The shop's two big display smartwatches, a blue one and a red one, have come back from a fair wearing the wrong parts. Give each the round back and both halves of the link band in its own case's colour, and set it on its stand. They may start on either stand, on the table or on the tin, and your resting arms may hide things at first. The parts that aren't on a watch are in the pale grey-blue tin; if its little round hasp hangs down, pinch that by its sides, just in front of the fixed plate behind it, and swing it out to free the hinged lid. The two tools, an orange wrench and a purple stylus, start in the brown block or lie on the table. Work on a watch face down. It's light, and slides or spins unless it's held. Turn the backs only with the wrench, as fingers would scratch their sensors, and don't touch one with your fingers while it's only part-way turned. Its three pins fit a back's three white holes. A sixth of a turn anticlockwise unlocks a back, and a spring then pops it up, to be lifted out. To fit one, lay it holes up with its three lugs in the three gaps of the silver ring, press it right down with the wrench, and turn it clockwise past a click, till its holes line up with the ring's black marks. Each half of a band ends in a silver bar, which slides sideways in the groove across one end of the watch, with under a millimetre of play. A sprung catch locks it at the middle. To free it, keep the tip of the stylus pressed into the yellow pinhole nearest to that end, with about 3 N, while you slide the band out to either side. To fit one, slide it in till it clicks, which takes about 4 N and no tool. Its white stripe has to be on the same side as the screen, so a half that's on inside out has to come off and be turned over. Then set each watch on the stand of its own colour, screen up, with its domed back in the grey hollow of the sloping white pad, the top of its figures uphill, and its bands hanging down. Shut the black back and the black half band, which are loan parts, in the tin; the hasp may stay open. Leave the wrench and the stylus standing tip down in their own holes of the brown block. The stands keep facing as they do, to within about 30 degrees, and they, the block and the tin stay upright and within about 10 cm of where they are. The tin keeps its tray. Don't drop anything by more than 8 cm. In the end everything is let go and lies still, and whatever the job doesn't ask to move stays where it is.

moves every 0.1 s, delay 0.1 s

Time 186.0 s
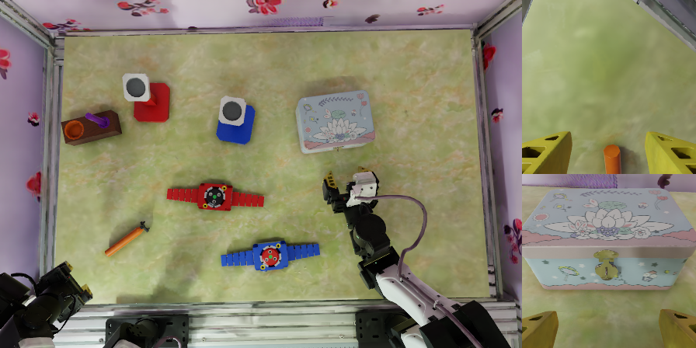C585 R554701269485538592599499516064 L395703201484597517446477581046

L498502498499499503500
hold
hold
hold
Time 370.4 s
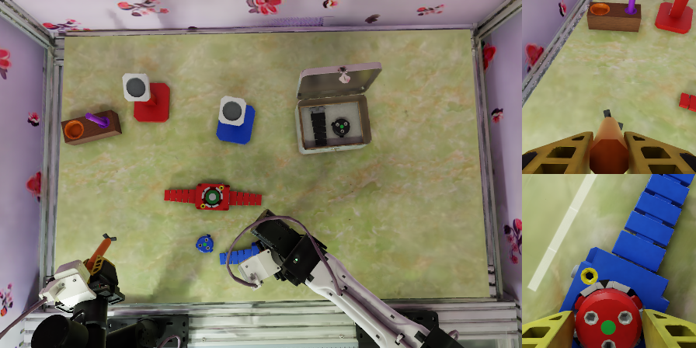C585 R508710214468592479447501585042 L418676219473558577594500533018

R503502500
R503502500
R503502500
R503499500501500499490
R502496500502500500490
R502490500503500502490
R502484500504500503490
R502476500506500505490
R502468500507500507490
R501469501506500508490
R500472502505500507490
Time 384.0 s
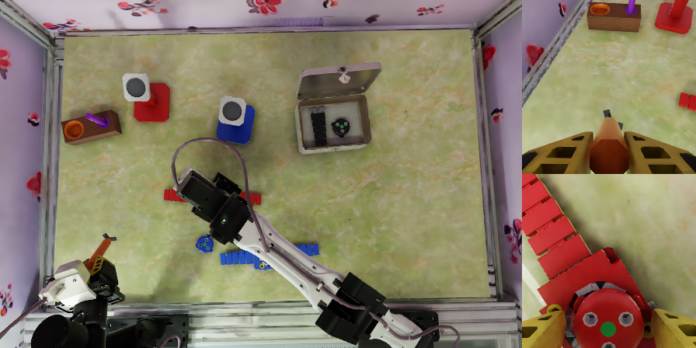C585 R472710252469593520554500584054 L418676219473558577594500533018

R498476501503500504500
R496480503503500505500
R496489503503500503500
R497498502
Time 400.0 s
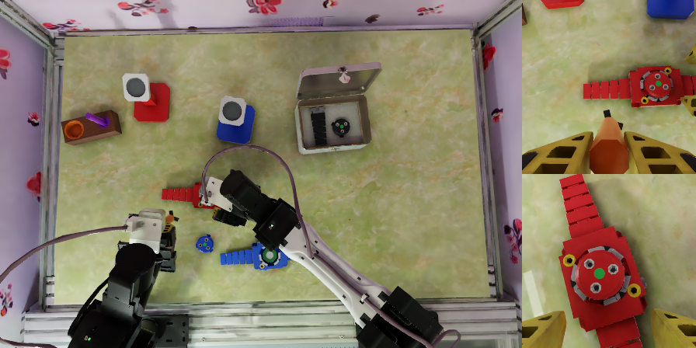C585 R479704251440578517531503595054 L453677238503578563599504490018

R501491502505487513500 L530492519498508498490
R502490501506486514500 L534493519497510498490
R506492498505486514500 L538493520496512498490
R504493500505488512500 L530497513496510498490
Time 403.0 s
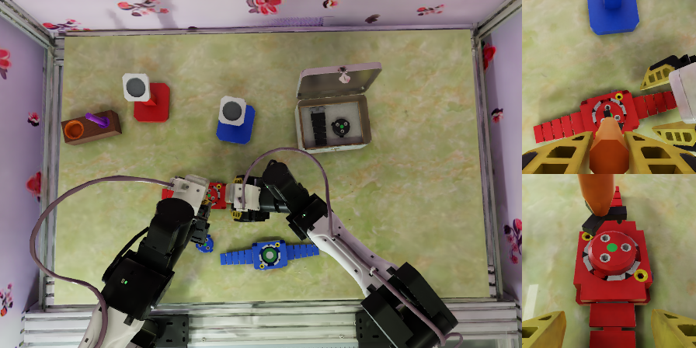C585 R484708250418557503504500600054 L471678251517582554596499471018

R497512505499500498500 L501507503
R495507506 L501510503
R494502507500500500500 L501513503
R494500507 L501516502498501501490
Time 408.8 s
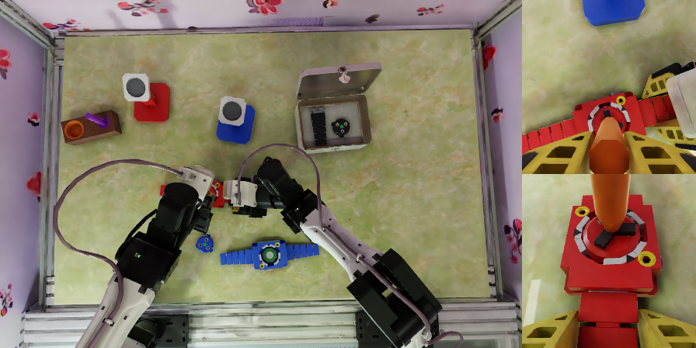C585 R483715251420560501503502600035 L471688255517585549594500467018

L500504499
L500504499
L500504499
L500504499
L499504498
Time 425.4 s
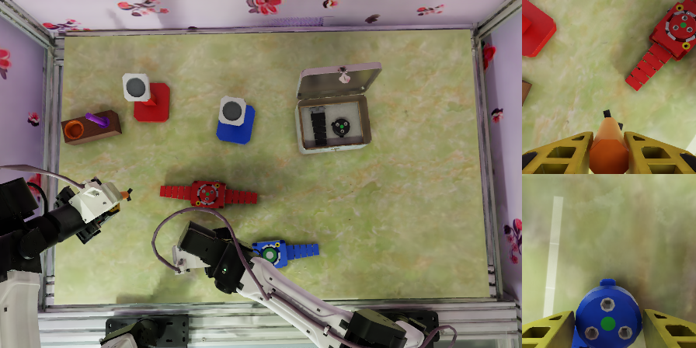C585 R475711217466594492485503599042 L426678250537583541561511422018

R524465512506522509490
R522467511507522509490
R526475510506523508490
R527481509505521506490
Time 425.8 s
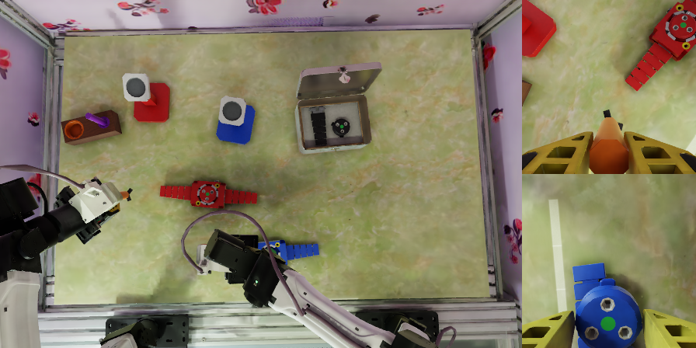C585 R488706216465593497502504600042 L426678250537583541561511422018

R529480509505522506490
R528478510506522506490
R527479509506521506490
R524482510506520506490
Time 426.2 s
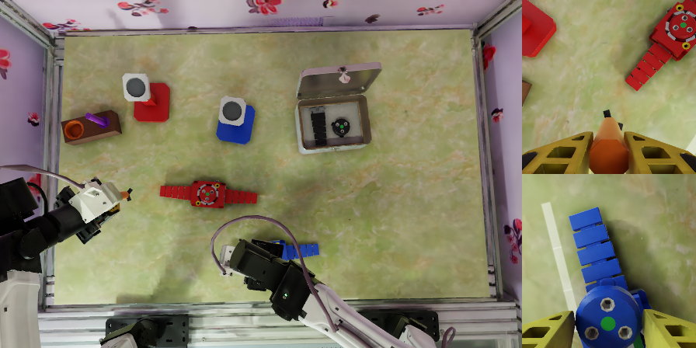C585 R500704214465594503519504598042 L426678250537583541561511422018

R519485510506519506490
R517488510506517505490
R513488511506515505490
R506487513506512505490
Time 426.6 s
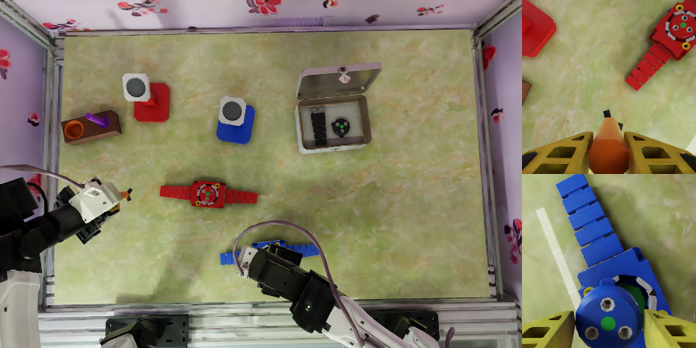C585 R508703212466594507531504595042 L426678250537583541561511422018

R500490513506510505490
R498494512506508505490
R498497511506506505490
R497498510506505505490
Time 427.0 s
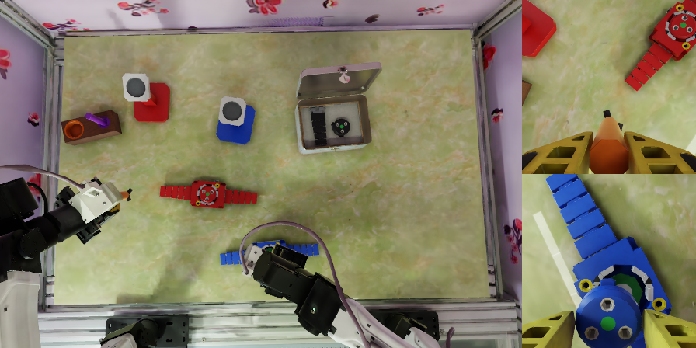C585 R510704212466594509536504593042 L426678250537583541561511422018

R495497510506505505490
R494497510506505505490
R494495510506505505490
R495494511506505504490
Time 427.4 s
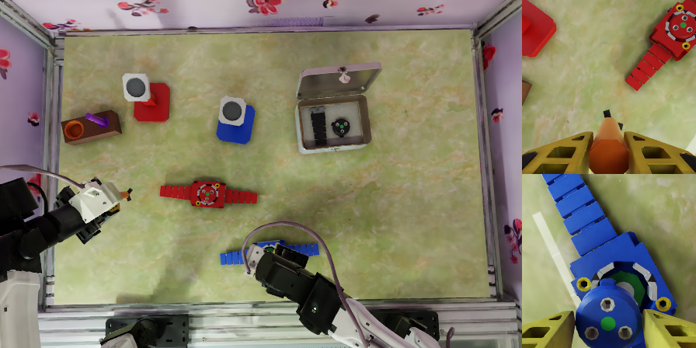C585 R510706212465593509537504593042 L426678250537583541561511422018

R495493511506505504490
R496493511506504504490
R496493511506504504490
R496493510505504504490
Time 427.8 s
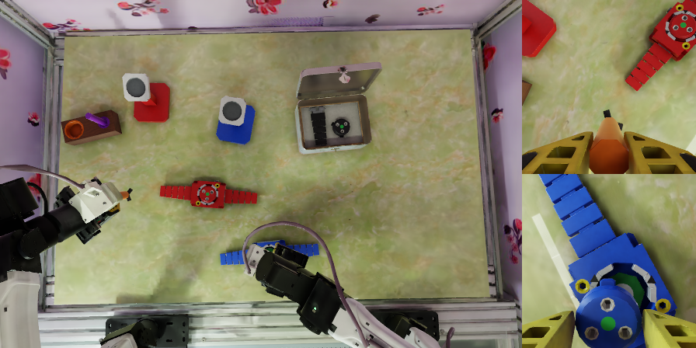C585 R510706212465593510537504593042 L426678250537583541561511422018

R496492509505504503490
R496492507504503503490
R498493504503502502490
R499496502
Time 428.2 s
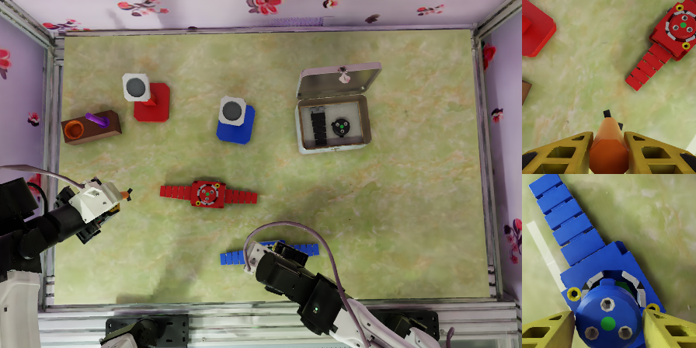C585 R509705214463592515540501592042 L426678250537583541561511422018

hold
hold
R500501498
R500501498
R500501498
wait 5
R501504502499500499490
R502507503498501498490
R502507503498501498490
R501510503497501497490
R501513503497500496490
R501512503497500496490
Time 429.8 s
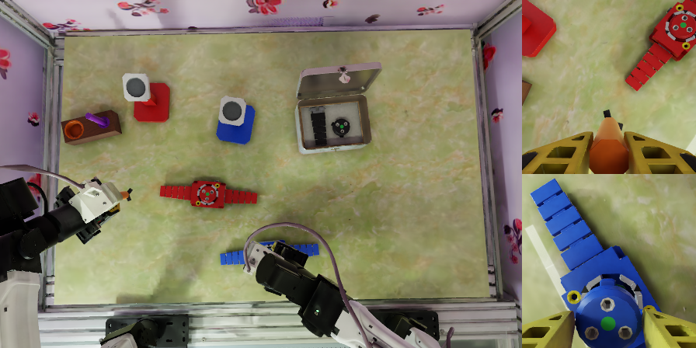C585 R509704215463591516541500591042 L426678250537583541561511422018

R500512504497500496490
R499510505497501497490
R499509505497501497490
R498506506498501498490
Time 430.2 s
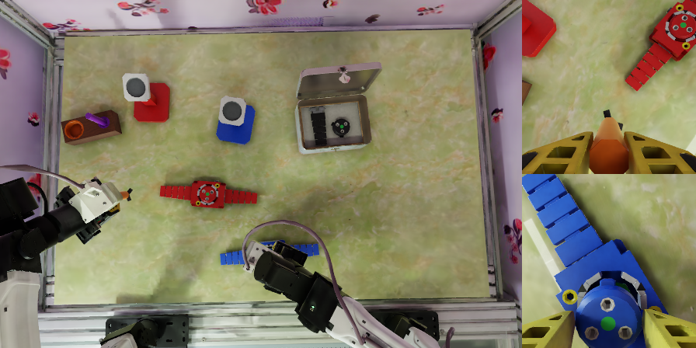C585 R510708214466593515541501591042 L426678250537583541561511422018

R497502506
R497502506
R498502506
R498502506
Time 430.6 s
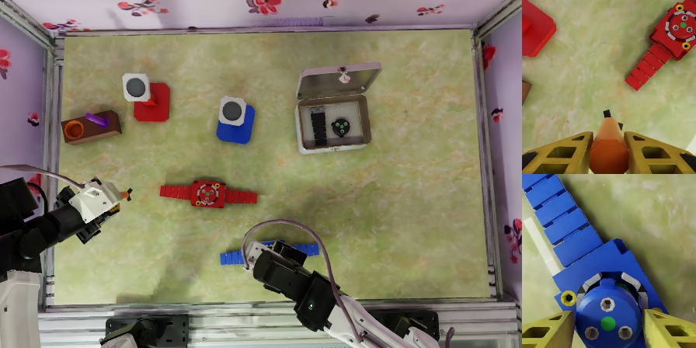C585 R509708214466593514541501591042 L426678250537583541561511422018

R499502504
R501502502
R502502499
R502502499
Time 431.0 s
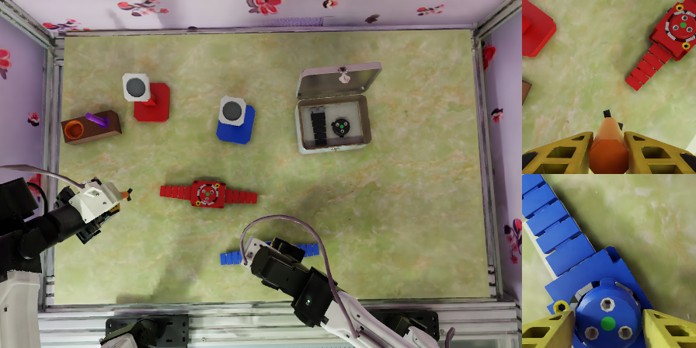C585 R509708216467593515542501591042 L426678250537583541561511422018

hold
hold
hold
hold
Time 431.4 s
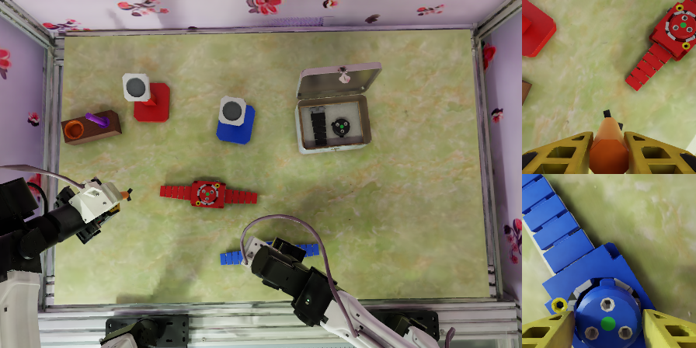C585 R509709216468594514542501591042 L426678250537583541561511422018

hold
R498499498500499500490
R497499495500498500490
R497499495
R498500494
R498500495
R498500495
R498500495
R498500495
R498500496
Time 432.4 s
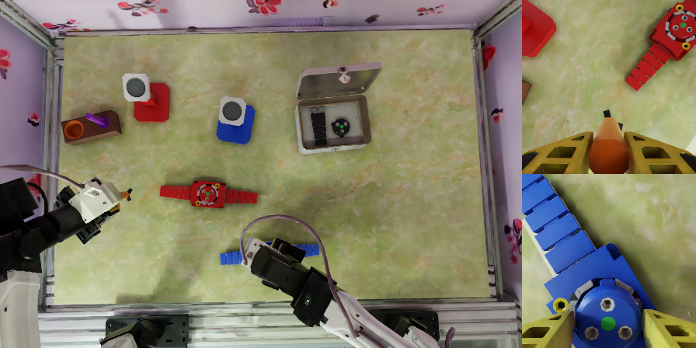C585 R509709216468594514542501591042 L426678250537583541561511422018

R499500498
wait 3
R501500501
R503500503
R503500503
R503500503
R503501502
R503501502499500500490
R503502502
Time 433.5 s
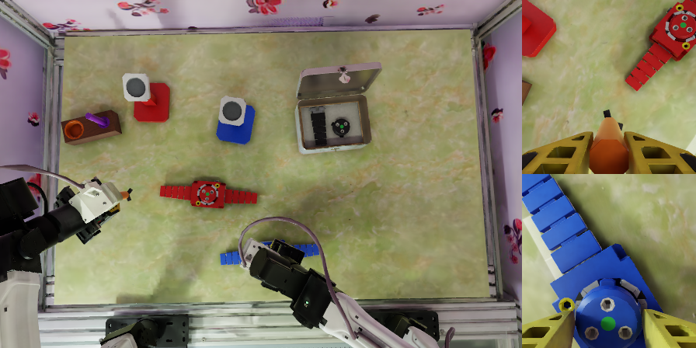C585 R509709215468594514541501591042 L426678250537583541561511422018

R502503501
R502504500
R501505499499500499490
R501505499
R502506499
R501506499
R501505500
R501505500
R501505500
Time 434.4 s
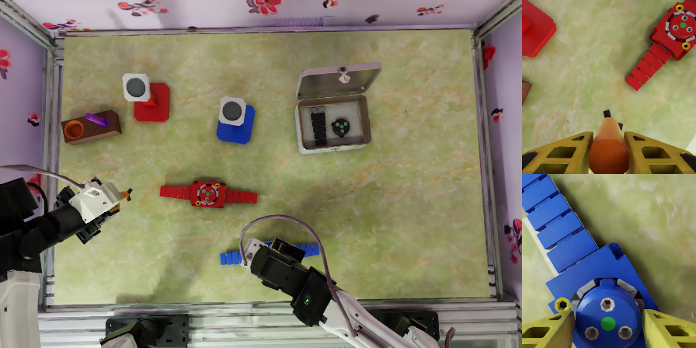C585 R509709215468594513541501591042 L426678250537583541561511422018

R501504500
R501504500
R501503500
hold
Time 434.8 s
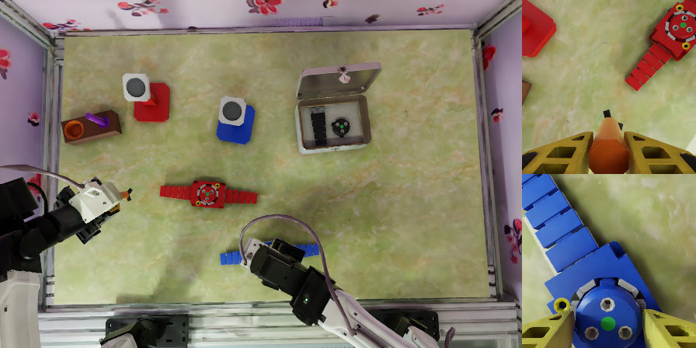C585 R509710215468594513541502591042 L426678250537583541561511422018

hold
hold
R500501500500500499514
R501501500500500499514
R501501500500500499511
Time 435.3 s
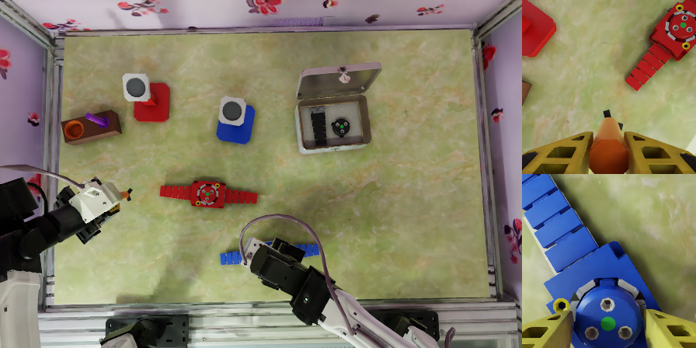C585 R509710215468594512541502591049 L426678250537583541561511422018

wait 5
R501495500501500501500
R500490500501500503500
R500485500502500504500
R500480500503500506500
R500480500503500506500
R499481500503500506500
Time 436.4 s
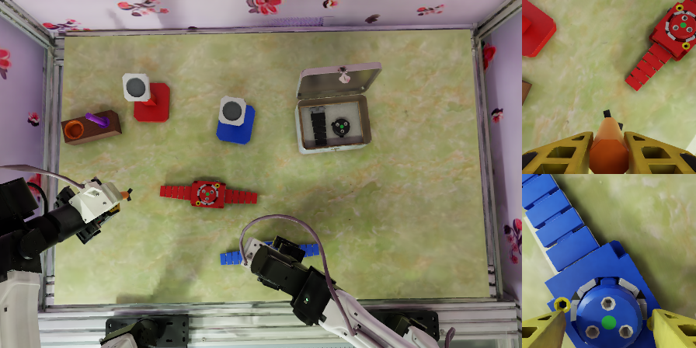C585 R509709215468594513541502591054 L426678250537583541561511422018

R498484501503500505500
R498486501502500504500
R498486501502500504500
R498486501503500504500
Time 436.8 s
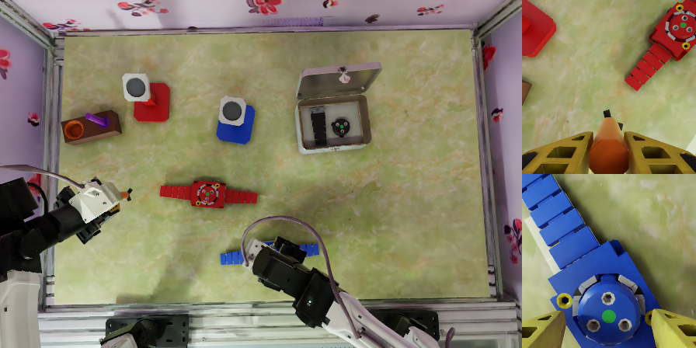C585 R509708215467593513541502591054 L426678250537583541561511422018

R498488501502500504500
R499492501
R499498500
hold
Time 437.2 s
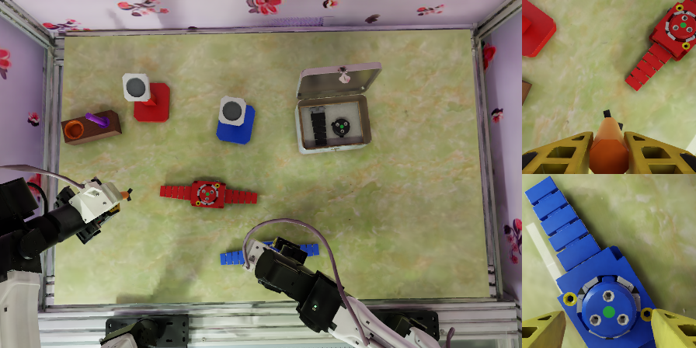C585 R509705215464592515541501591054 L426678250537583541561511422018

hold
R499498501501497504500 L514499494500502500490
R498495502503493507500 L528499488500504499490
R497491503504491510500 L538499484499504499490
R497489503505488514500 L540498482499503499490
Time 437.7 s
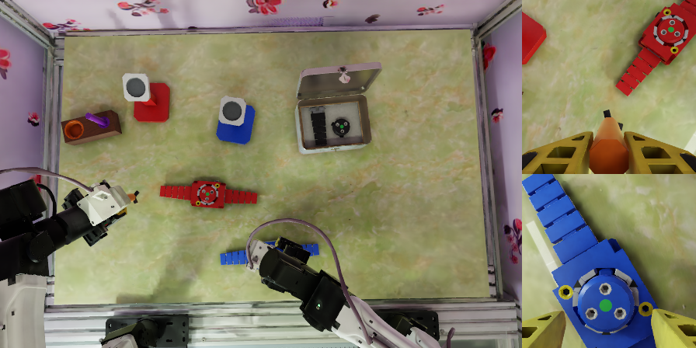C585 R511706215462591514539501592054 L432678248539583539558511419018

R499489502506487516500 L537499483499501499490
R501492500505487515500 L533501484498500500490
R500491500506486516500 L531501487499499500490
R498490500506485517500 L531500489499499501490
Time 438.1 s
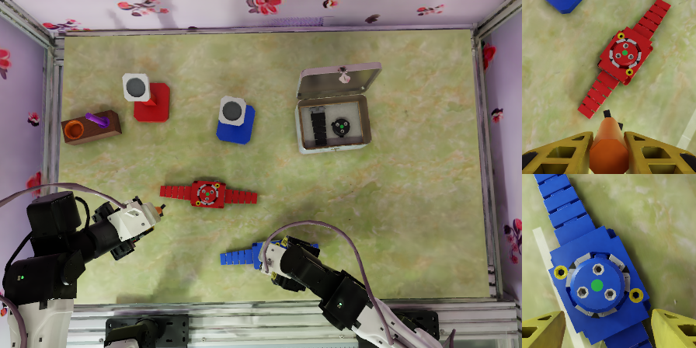C585 R515705216452587513530502595054 L447677241545583534552507415018

R499489500506485517500 L530501490500498501490
R499489500507485517500 L531500491500498501490
R499488500507484517500 L531500492501498501490
R499488499507484517500 L530499494501498501490
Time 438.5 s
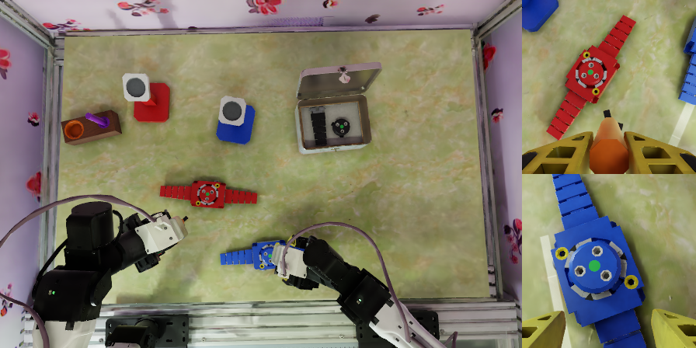C585 R519705216441580510520502598054 L460676235547583529547504412018

R500488498507484517500 L531499495502497501490
R501488497507483518500 L532499495502497501490
R501488497507483517500 L532498496502497500490
R501489497507483517500 L533497497503496500490
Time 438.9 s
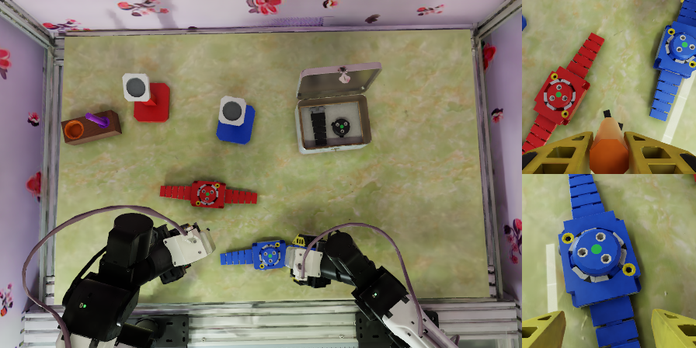C585 R523705216430572506510501599054 L473676228549584524542502409018

R500489497507483517500 L534497498503496500490
R501491496507484517500 L535497498504496499490
R495498500505486514500 L535496499504496499490
R488505503503488510500 L536496500504495499490
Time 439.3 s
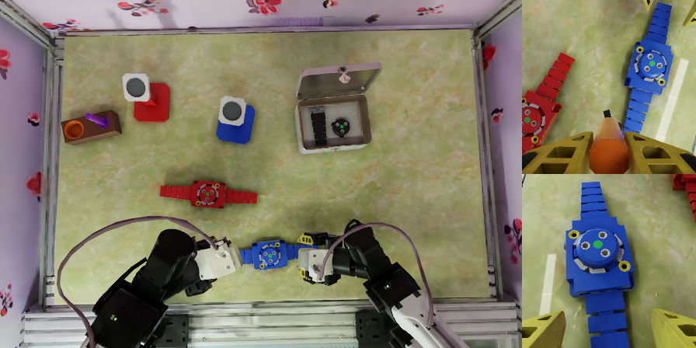C585 R526704217421562503500495600054 L486676222550584520537500407018

R484510506501491508500 L538496500504496499490
R487505503502493507500 L539496502504495498490
R489499501503495506500 L537494505505495497490
R492496497503495506500 L535490508506495496490
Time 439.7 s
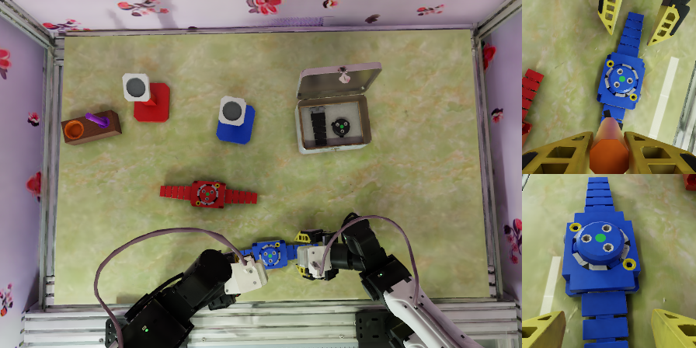C585 R525708218419559498494495600054 L496678215550585516534498406018

R494500493501496504500 L532487511507495496490
R496502491499496504500 L529486514507495495490
R496501493499496503500 L521486517507494495490
R495499495499496503500 L517491517507494496490
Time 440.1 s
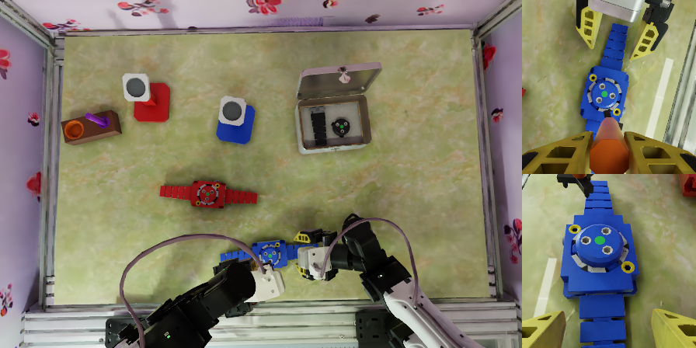C585 R524708218418557499494493600054 L503678212550585515533497406018

R494499495499496503500 L516493516507495496490
R494499495499497503500 L516496515507496496490
R495499495498497503500 L516498514507496496490
R495500495498497502500 L514500514507496497490
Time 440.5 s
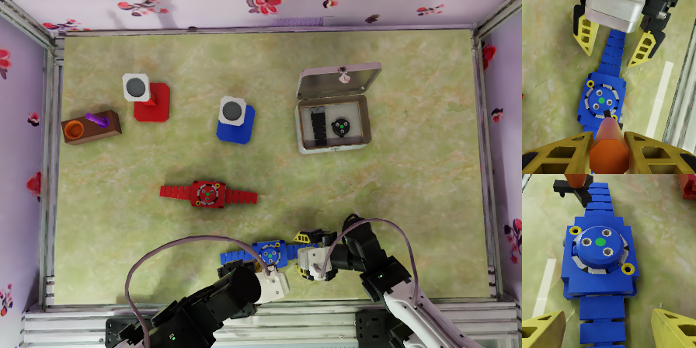C585 R524708218417556499493492599054 L506678211551584516533497406018

R497501495498498501500 L513504513506496498490
R498501497 L511507512505496498490
L509506512505496499490
L507504513505496499490
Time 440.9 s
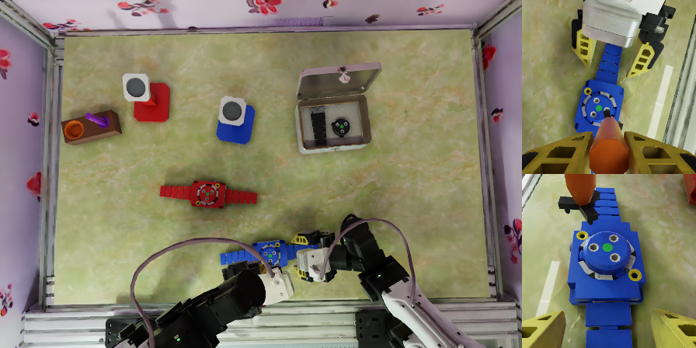C585 R523708216417555496491493599054 L508679211552584516533498406018

L507501514505496498490
L507501514505496498490
L506501514505496499490
L506502514505496499490
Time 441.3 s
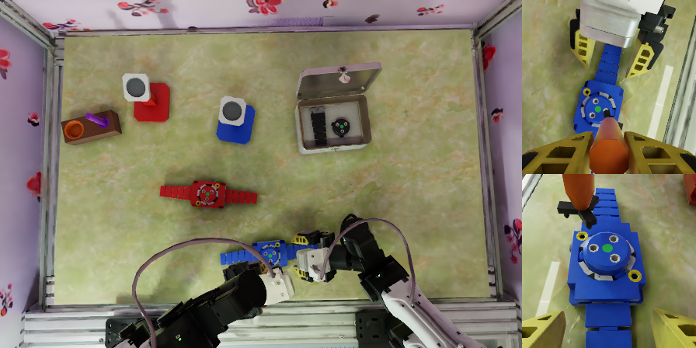C585 R523708216417555496491493599054 L508679211553583517533498406018

L505501512504497499490
L504500509503498499490
L502499505
L501499503
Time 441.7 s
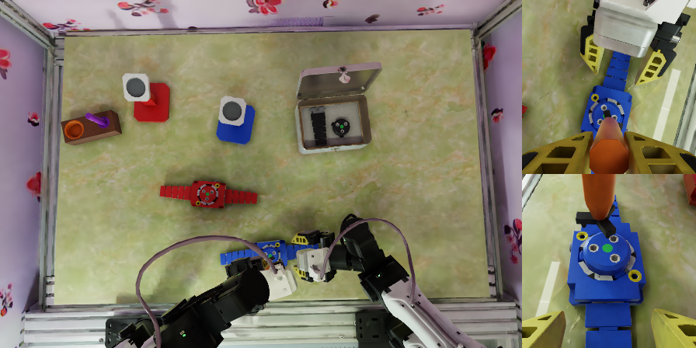C585 R523708216417555496491493599054 L509680214552583521535501407018

hold
hold
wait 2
R499504500498500499500 L500502502
R498508500496499498500 L500503504500499500490
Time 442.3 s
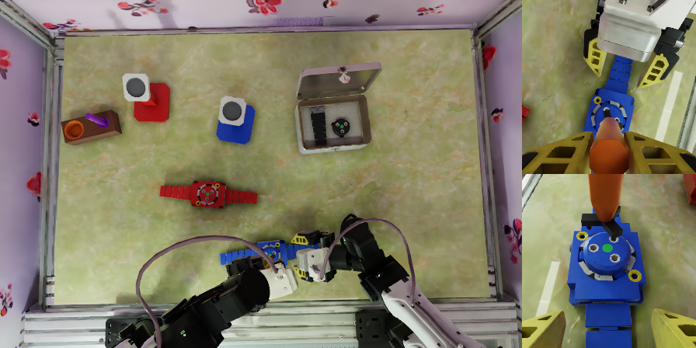C585 R523708216417555496491493599054 L510679214553582522536502407018

R497511501495499498500 L501505504
R496508503496499498500 L501505504
R494501506 L500504503
R493498508 L500505503
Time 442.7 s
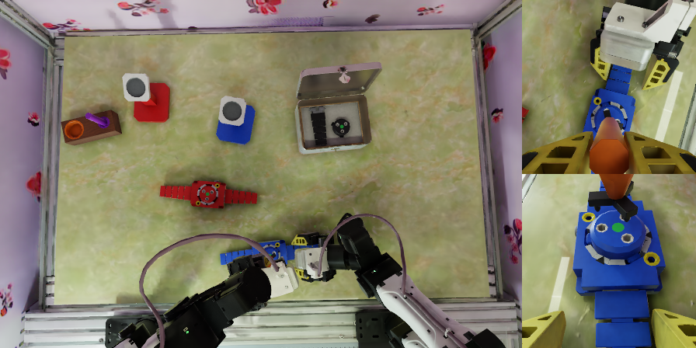C585 R524713214419558492490500599054 L510681215552582521536502407018

R494499507500499500500 L500505504
R494501507 L500505503
R494500508499499500500 L498504502
R494498507 L499502501
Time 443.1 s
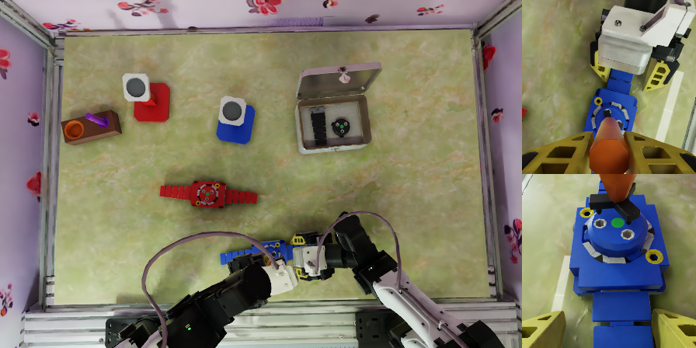C585 R523715214420559490489502599054 L510683215552583522536502407018

R495497507
R497497505501499500466 L499498501
R497497504501500500466 L499498501
R497497504501500500482
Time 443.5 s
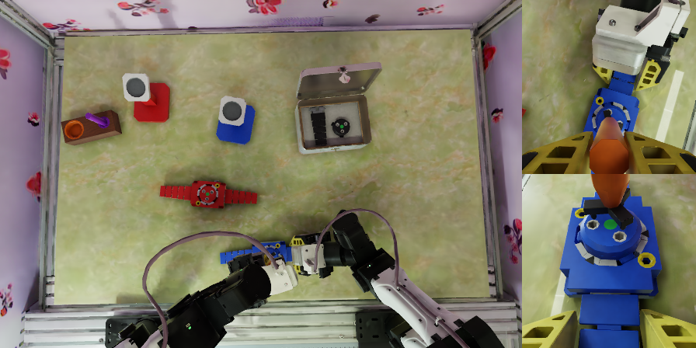C585 R522715215420559490489503599037 L510683215552583522536502407018

R497497504501500500486
R497497504501500500486
R498497504501500500486
R499498504
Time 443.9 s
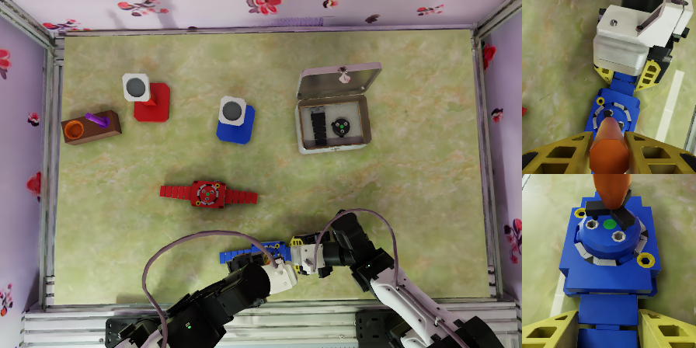C585 R522715215420559490489502599035 L510683215552583522537501407018

R499498503
R499499502
R500500501499500500490
hold
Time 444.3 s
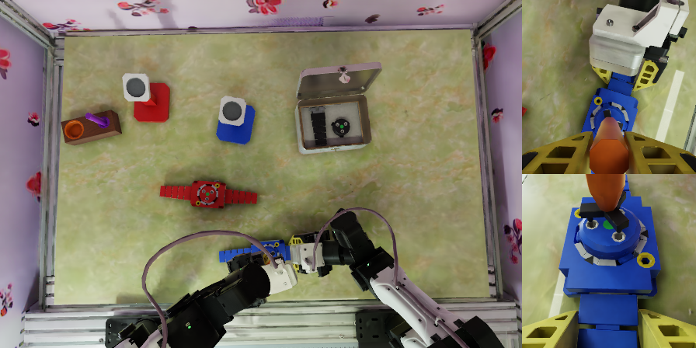C585 R522715216420559490489502599035 L510683215552583522537501407018

hold
hold
hold
hold
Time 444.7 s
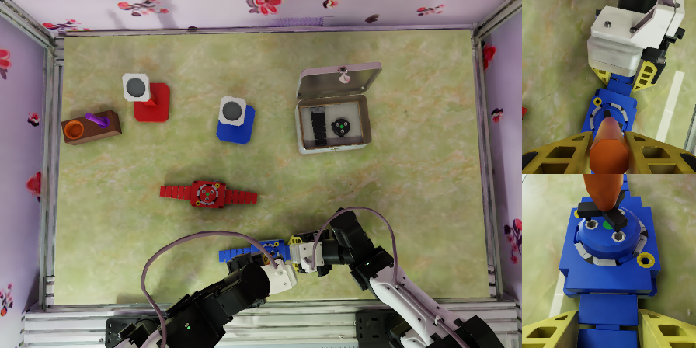C585 R522715216420559490489502599035 L510683215552582522537502407018

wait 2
L500500500501503498490
L499500500501506496490
L499500499501506497490
L503498497500506497490
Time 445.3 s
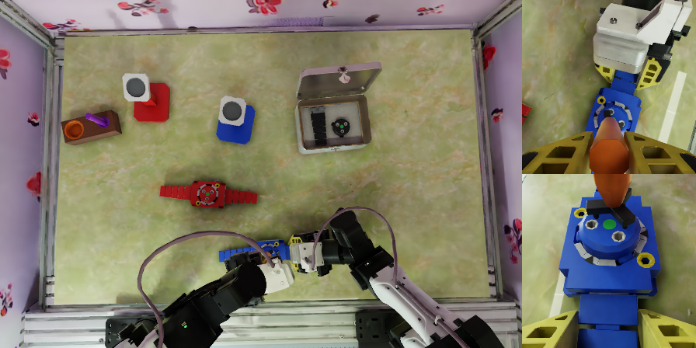C585 R522715216420559490489503599035 L508683217553582523537503407018

L506497495499505497490
L506497494499504497490
L505498494498504498490
L504498494498504498490
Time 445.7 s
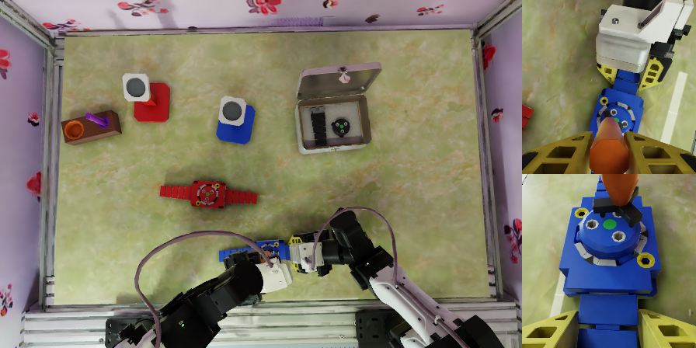C585 R522715216420559489489503599035 L508683217554581523535503406018

L504499495498503498490
L503499497
L502499499
L501500500
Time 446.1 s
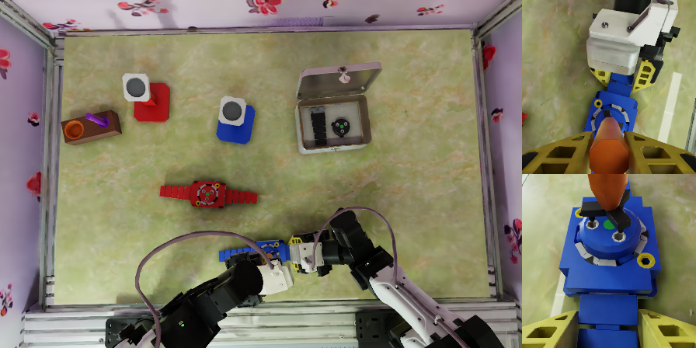C585 R522715216420559489489503599035 L509683215556580520532501405018

hold
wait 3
L501502499500501501490
L503504497500502502490
L503504497
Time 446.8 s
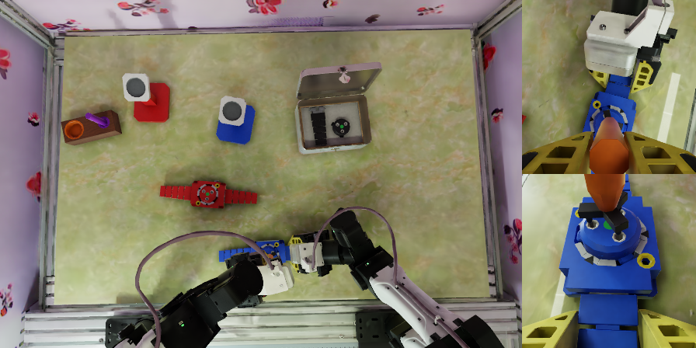C585 R522715216420559489489503599035 L509683215557580520532501405018

L502504498
L502504499
L502504499
L502505499
L503507499498501503490
L503506499
L502504500
